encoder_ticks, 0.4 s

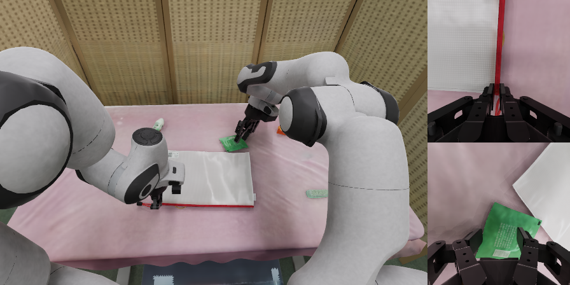R joints 1 50 3 -82 21 111 84, 630 -135 25, -33 35 -88, -60 64 48, 50. L joints -13 0 0 -166 15 165 16, 328 170 41, 0 7 -100, -100 -4 0, 8. Camera -56 7 795, 65 -2 -76, -1 -100 3
2058,2615,2079,1110,2284,3315,2999,50,1903,2053,2047,162,2216,3922,2226,8

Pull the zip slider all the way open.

2060,2609,2079,1103,2285,3320,3000,50,1902,2056,2047,166,2214,3920,2227,0
